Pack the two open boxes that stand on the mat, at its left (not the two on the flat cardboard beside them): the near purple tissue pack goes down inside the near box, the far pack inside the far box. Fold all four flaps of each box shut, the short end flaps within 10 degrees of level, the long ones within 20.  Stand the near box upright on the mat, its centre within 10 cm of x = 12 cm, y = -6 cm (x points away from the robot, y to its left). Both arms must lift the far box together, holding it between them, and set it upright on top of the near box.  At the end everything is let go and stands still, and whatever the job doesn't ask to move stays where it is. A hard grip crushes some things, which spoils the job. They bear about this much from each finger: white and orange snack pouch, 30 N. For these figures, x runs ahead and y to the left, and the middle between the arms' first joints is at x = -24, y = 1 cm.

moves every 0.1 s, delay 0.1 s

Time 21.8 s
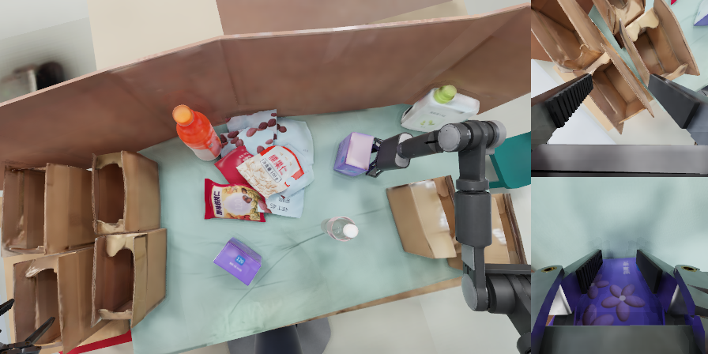C583 R580718286485599505472500404050e612648205 L382650197496596527586516452075e363637139

R507501498
R507500497
R509496498
R510491498
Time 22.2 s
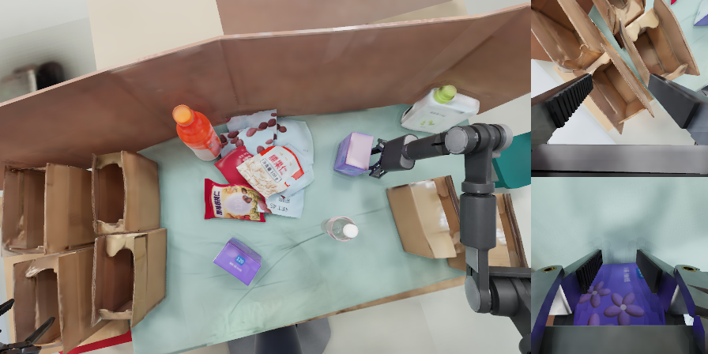C583 R582718285485599505472501404050e614649204 L382650197496596527586516452075e363637139

R506494499
R503493500500500500507
R502488499500500499507
R503486500500500498506
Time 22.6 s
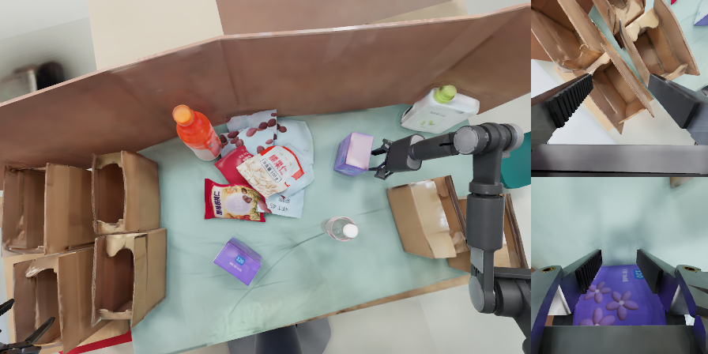C583 R584714284485599505472500404054e616648204 L382650197496596527586516452075e363637139

R502485501500500498500
R502485501500500498500
R502485501500500498500
R501488501
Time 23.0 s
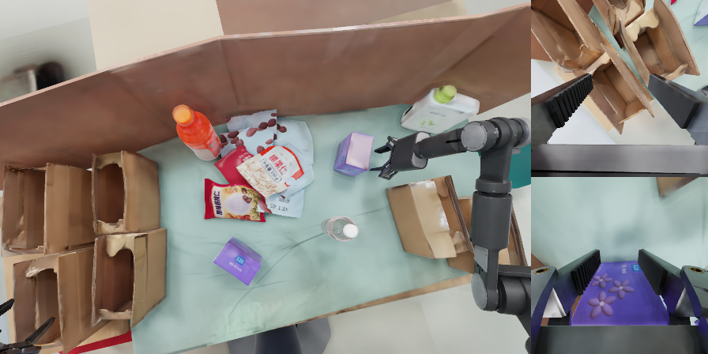C583 R585708284488599504472501404055e616647206 L382650197496596527586516452075e363637139

R501488502500500498513
R501487501499500497513
R500485501499500497509
R500485501
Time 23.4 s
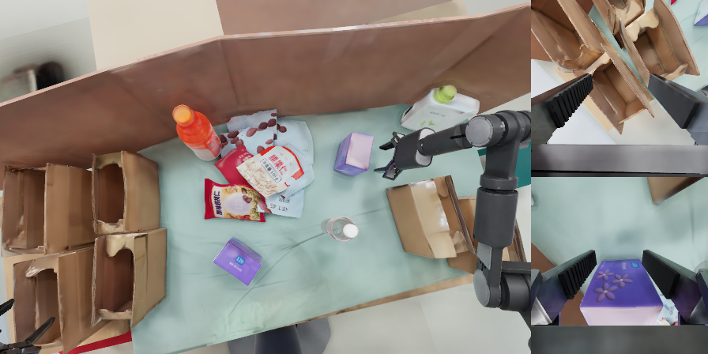C583 R586703284492600503472500404066e615644208 L382650197496596527586516452075e363637139

R500485502500500498500
R500485501500500497500
R499488501500500498500
R499488502500500498509
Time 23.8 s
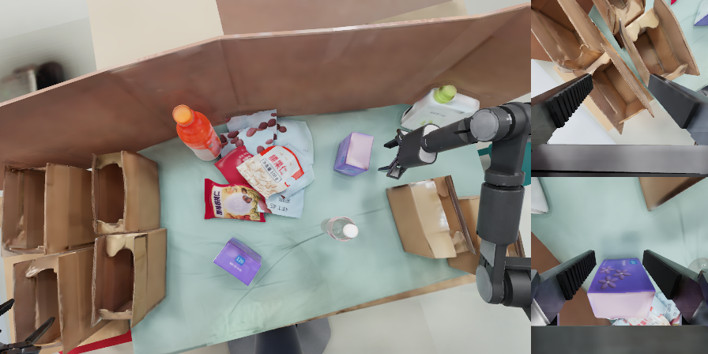C583 R587697284495600502472501404066e614641211 L382650197496596527586516452075e363637139

R499486501499500498509
R498485501499500498507
R498485502500500498500
R498485502500500498500
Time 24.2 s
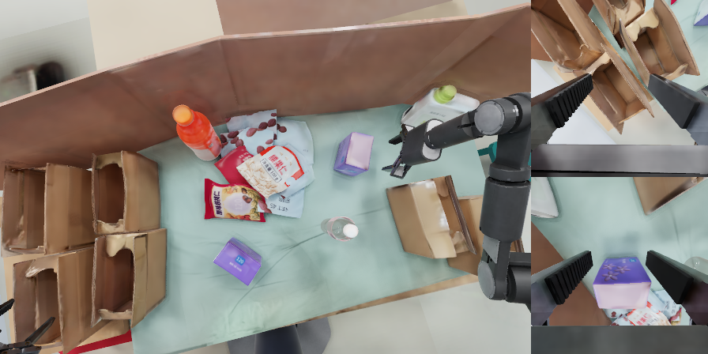C583 R587691284499600501472501404073e613638214 L382650197496596527586516452075e363637139

R498486502500500498500
R498492501
R499498501
hold
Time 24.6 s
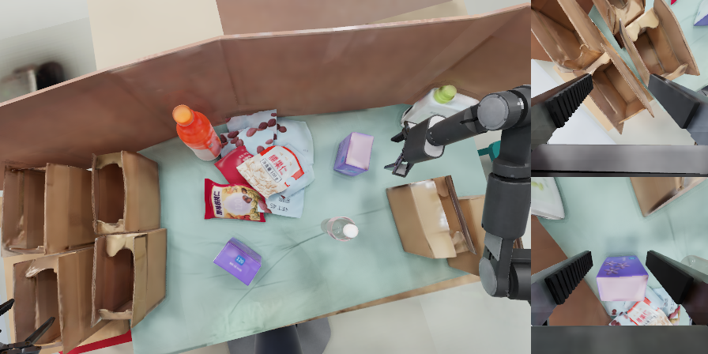C583 R586688285500600501472501404073e612636216 L382650197496596527586516452075e364637139

hold
L505502503499502500500e502501502
L518508509498509500500e509502507
L535515517497517500500e518505513
L553522523495524499500e527506520
